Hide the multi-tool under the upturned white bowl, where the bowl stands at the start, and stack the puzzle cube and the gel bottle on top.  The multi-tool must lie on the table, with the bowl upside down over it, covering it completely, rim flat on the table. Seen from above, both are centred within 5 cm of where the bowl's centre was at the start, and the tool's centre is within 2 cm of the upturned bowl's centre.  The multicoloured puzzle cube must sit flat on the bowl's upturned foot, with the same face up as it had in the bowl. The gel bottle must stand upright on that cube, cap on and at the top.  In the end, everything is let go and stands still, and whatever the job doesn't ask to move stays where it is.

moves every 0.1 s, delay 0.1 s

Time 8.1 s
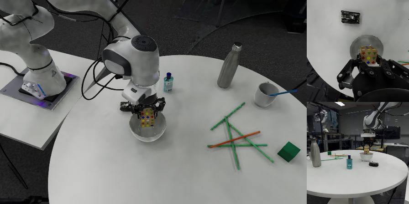C550 R495674373500600500599500513053e406543418

hold
hold
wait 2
R506485487500503500490
R511470475500507500490
R517471463500509500490
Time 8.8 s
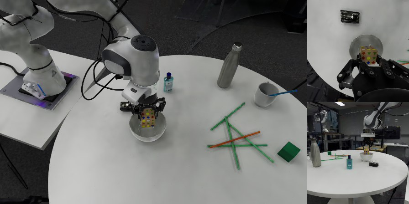C550 R496672371501600500599499512053e406544417

R518478456501510502490
R520489455501511503490
R517500466502509503490
R520510465502509503490
R521515463502509504490
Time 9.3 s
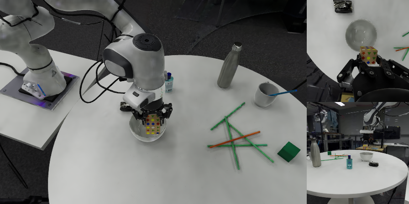C550 R501664357503600498600497503053e408546413

R523516458502510504490
R520513465502508504490
R519521467502509503490
R518528469501509503490
R518535468501510504490
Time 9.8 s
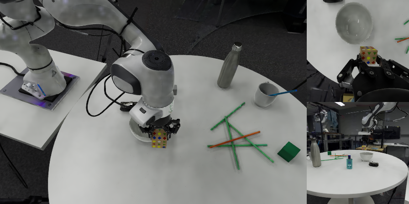C550 R507669345503600499600497494053e414554406

R514530475501508504490
R512535481501509504490
R509536487501508504490
R508536490500508503490
R508534491500507503490
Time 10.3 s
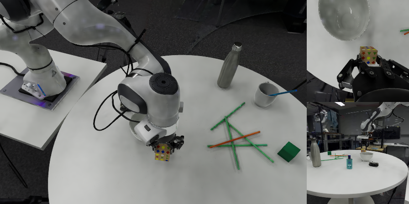C550 R510681339502600501599498486053e420563400

R508529491499507502490
R508521492498505502490
R508518493498504501490
R507515495498504501490
R507515495498503502490
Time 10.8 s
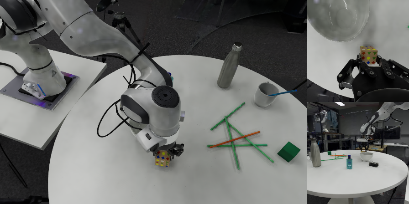C550 R510688338501600502598499482053e423567398

R506515496498503502490
R506515496498503502490
R506516496498503502490
R505515495498503502490
R505512495498503501490
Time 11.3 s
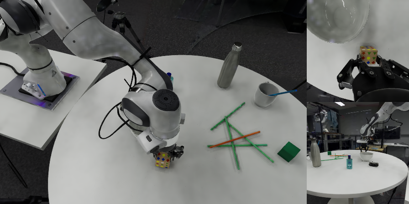C550 R510692338501600502598499480053e424569397

R505509495498502501490
R505507496498502501490
R505506496498502502490
R505505496498502502490
R504506496498502502490
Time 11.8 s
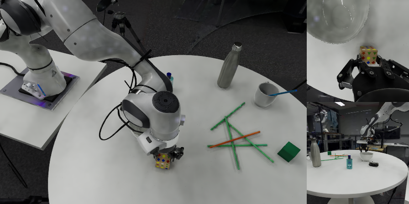C550 R511693337501600501598499480053e424570397

R504505497499502502523
R502504498499501502523
R500502498499500501523
R498500499500500501517
R497499499500500501509
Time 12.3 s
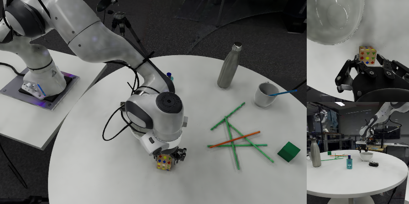C550 R512694337501600500598499478076e426572397

R497499500
R497500501
R497500502
R498500502
R499500501
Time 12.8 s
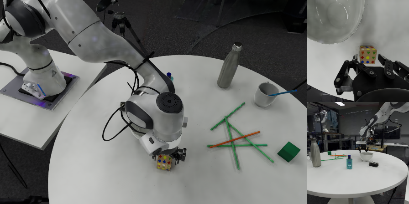C550 R512694336500600500598500478077e426572397

R499499501
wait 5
R498478503497501502500
R496457506493503503500
R490447517486505506500
R483444529481507509500
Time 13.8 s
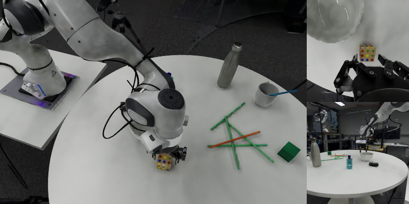C550 R512687336498600494597501476077e425568401

R474457542479508510463
R468471549479508510463
R469484542484507507465
R466490540485507507475
R465491538484507507484
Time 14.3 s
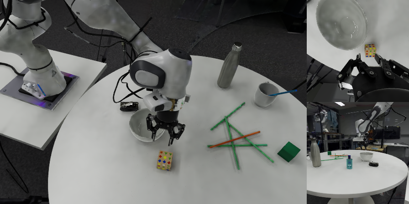C550 R506676350484594470594505466047e424557417

R469492532486506506493
R471491537485506506500
R470490540484506506500
R473491535486505505500
R473491538485505506500
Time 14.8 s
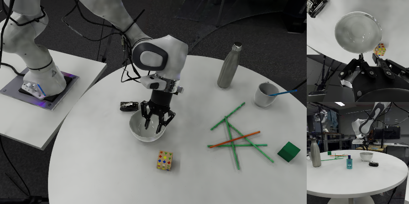C550 R497674362472584453590506457040e423552427

R472490539484506506500
R475491533486505505500
R476492535486505505500
R476493532487505505500
R477494529488504505500
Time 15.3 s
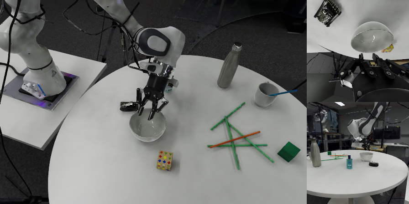C550 R490671375462570440586503449040e423551436

R481496524491503504500
R484500519492503504500
R487504515493503504500
R489507513494502504500
R491510512495501504500
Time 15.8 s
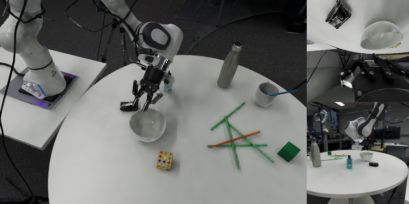C550 R484669382455560434583501445040e424551441

R493510511496501503500
R495510510496501503500
R496509510496501503500
R497508510496501503500
R499507508498501502500
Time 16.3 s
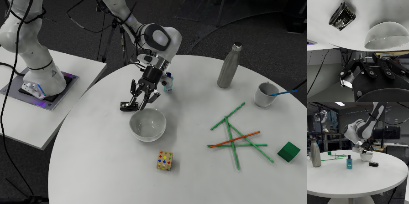C550 R481670385452554431582499443040e426553443

R501506506
R502506504
R502505503
R502505503
R501505503
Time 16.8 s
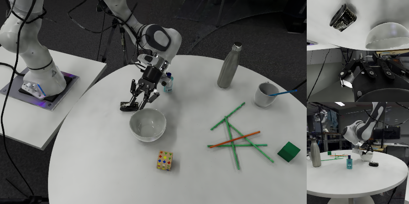C550 R482671385452553430582499442040e427554444

R501504503
R500503503
R500502503
R499501502
hold
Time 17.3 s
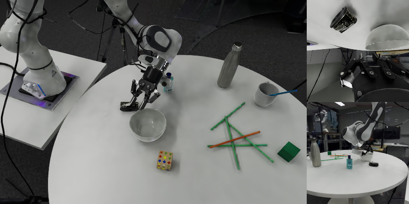C550 R482672386451553430582499442040e428555444

hold
hold
hold
R497510496
R494520493
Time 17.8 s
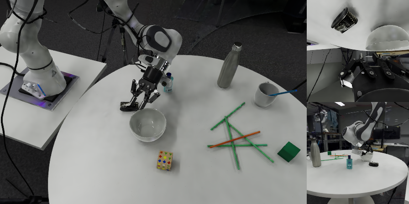C550 R482672386451553431582500442040e428556444

R492527491
R492532491
R493529491
R495525492
R497516494
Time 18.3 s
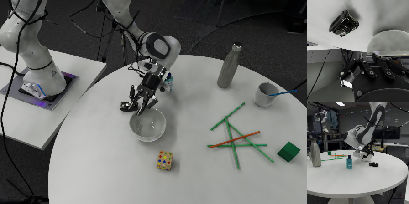C550 R479680384449552431581503442040e431558444

R499510496499499497500e501502502
R500506498499499497500e500500502
R500505499499499497500
R500505500499499497500
R500505500499499497500
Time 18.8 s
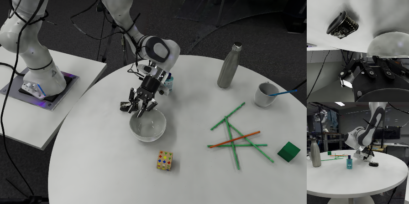C550 R479682383450552431582502442040e432559444

R499504499
R499503499
hold
hold
R501498499500499500460
